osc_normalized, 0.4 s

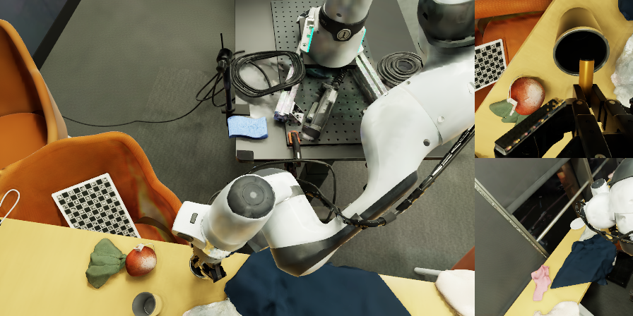R 607 -358 161, 12 -33 -93, 87 49 -6, 14. Camera 717 -258 899, -46 -2 -89, -3 100 -1

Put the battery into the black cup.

[0.053, -0.043, -0.157, 0.064, -0.043, 0.087, 1.00]
